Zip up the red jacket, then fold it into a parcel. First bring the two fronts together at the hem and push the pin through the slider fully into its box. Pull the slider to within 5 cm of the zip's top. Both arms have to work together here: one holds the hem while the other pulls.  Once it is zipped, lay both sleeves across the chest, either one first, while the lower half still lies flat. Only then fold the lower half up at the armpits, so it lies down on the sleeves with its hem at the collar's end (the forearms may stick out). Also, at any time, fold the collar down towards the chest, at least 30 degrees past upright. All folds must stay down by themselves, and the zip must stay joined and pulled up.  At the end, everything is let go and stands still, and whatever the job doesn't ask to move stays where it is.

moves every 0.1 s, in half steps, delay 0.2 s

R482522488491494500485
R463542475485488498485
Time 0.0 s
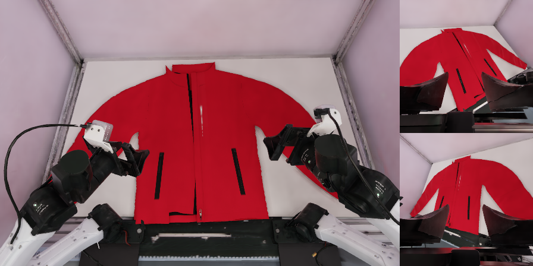C560 R552664341468536588592535519082 L452668339542528586590477464083

R451560468479486497489
R450568466476488498484
R456566469476492498485
R459562471477494501489
R456560469477492501484
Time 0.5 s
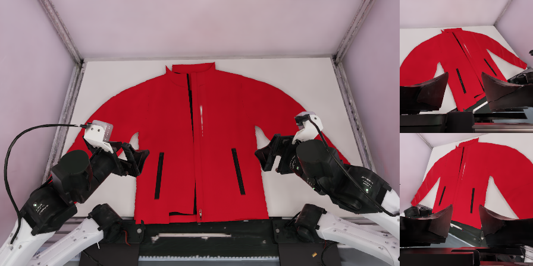C560 R542674335459548578590535526053 L452668339542528586590477464083

R452560467476492503485
R449558465476490503490
R445558463475488504484 L508514493489498503493
R440556464476486507485 L519530486479496509493
R435550464476486510489 L526540482471492511495
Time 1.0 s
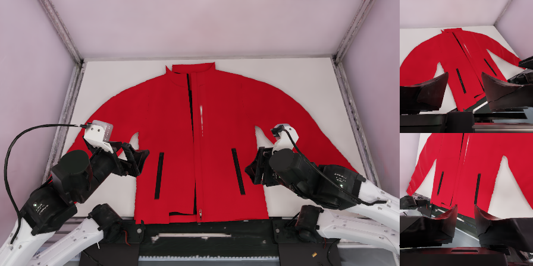C560 R535686329456560567589535527035 L452668339542529586590477464082

R432548462475484512486 L520542484468486512492
R427546462475482512486 L509534489471476511493
R429544463477484513491 L504526489473474508495
R432550467480486512492 L508526486473476508492
R436554471485488515492 L509528487472476510493
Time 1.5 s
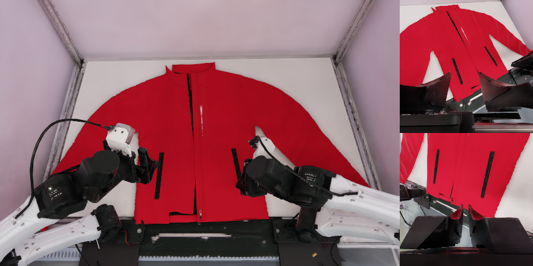C560 R525702322453574549588537529008 L460679334539551577592479467069

R439554478487490516500 L510530485472480510495
R446560486494494515500 L514530483472482510493
R447560493498496517500 L515530481470482509493
R451558498502498517500 L519526478471484507495
R457554504502500517500 L527534472466486508492
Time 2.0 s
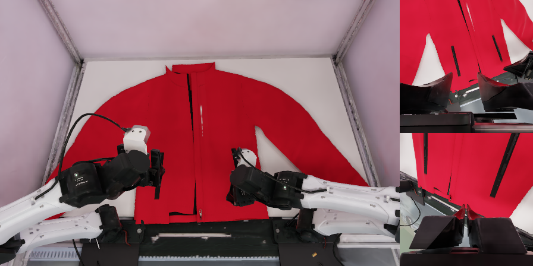C560 R519716318452578539587539530000 L463686331527567569596483478058

R460546506504500518500 L534542464460486510492
R465534506506500519500 L540550460455486512488
R468524505506500519500 L542554457451486514493
R470514504505500516500 L541552454449486513488
R480518503503500511500 L541550454450486511492
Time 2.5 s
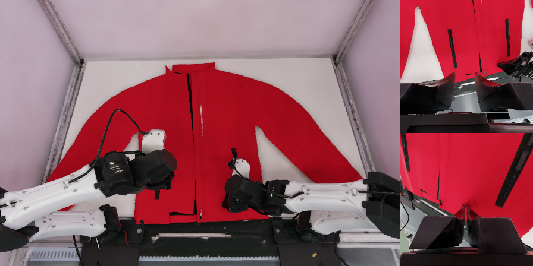C560 R515731318449577538586541530000 L470698326512586550599491491043

R494518499 L538552457450484511488
R505518496 L534548459453484511493
R513520493 L524532470464488508495
R514520492499498493500 L515528481478490502500
R514520492499498493500 L509522491490494497500
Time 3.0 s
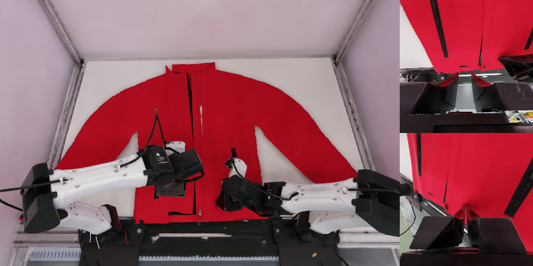C560 R511731319444572540583547531000 L477710319499597525600502498029

R514520492499498493500 L507526495496496495500
R514520492499498493500 L498536495
R514520492499498493500 L494536494
R514520492499498493500 L496530498
R516520491498498492500 L498524499
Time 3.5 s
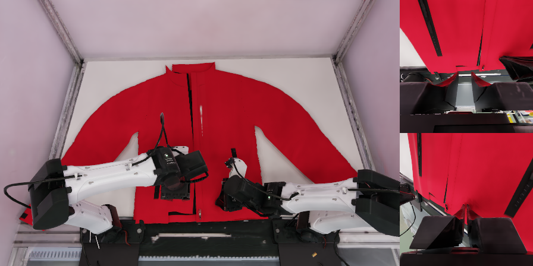C560 R511731319443572540582548531000 L479717318500598519600500500029

R518520492499500490500 L496522498
R518520492499500490500 L495522497
R518520492499500490500 L493522496
R518520492496500491500 L493518496
R518520492496498491500 L491512495
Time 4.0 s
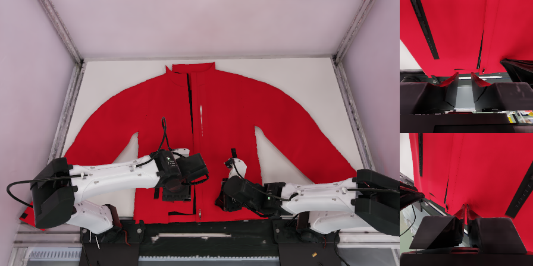C560 R511731319443571541582548531000 L479720318501598519600499500029

R518520492496498491500 L491506495
R518520492496498491500 L489504494
R518520492496500491500 L489504494497496505500
R518520492496500491500 L489504494499496506500
R518520492496500491500 L489504494497498505500
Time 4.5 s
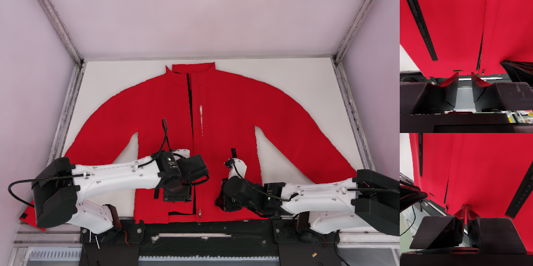C560 R511731319443571541582548531000 L480721318501598520600499500029

R518520492496498491500 L489504496
R518520492496498491500 L488502498
R518520492496498491500 L490502497
R518520492496500491500 L493500496
R518520492496500491500 L496500498
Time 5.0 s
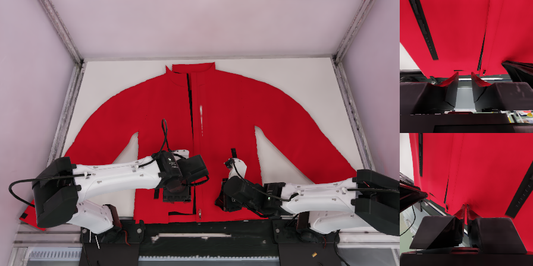C560 R511731319443571541582548531000 L479722318499598519600500502029

R518518492496500491500
R518520492496498491500
R518520492496498491500
R518520492496498491500
R518520492496500491500 L498514512489500499500
R518520492496500491500 L496524520479500500500
R518520492496500491500 L494532527473500499500
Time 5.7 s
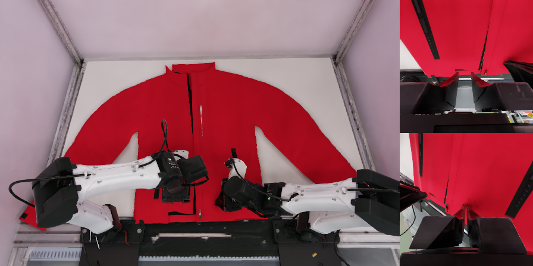C560 R511731319443571541582548531000 L478722317498598517600501502029

R518520492496498491500 L501524519479504497500
R518520492496498491500 L511508509488508493500
R518520492496498491500 L516498504496510491500
R518520492496500491500 L516504504500508491500
R518520492496500491500 L515510506502506492500
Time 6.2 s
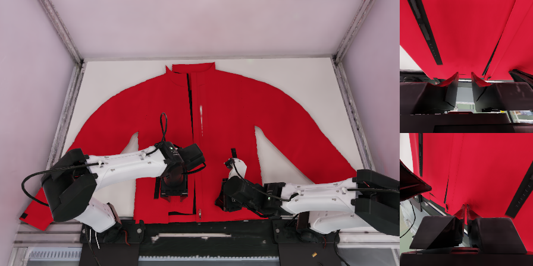C560 R511731319443571541582548531000 L476726320495600504600504504029

R518520492496500491500 L512516507501504494500
R518520492496498491500 L511520506
R518520492496498491500 L511514506
R518520492496500491500 L510514508
R518520492496500491500 L510514508503502495500
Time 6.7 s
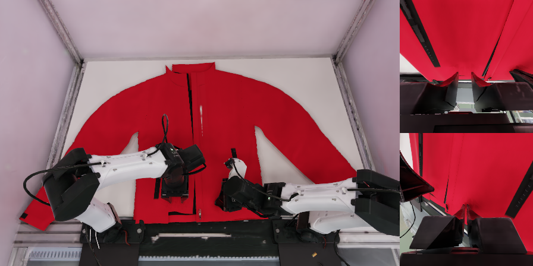C560 R511731319443571541582548531000 L476729320496600504600503502029

R518520492496500491500 L510516508
R518520492496498491500 L510512508
R518520492496498491500 L511506509
R518520492496498491500 L511502509
R518520492496500491500 L510502508
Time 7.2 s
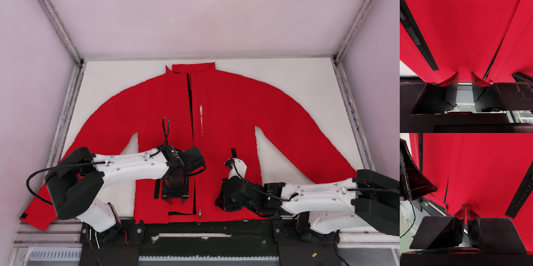C560 R511731319443571541582548531000 L476731320497600504600503502029

R518520492496500491500 L508500507
R518520492496500491500 L506500506
R518520492496498491500 L504500505501500498472
R518520492496498491500 L503500504501500498472
R518520492496498491500 L502500501500500500483
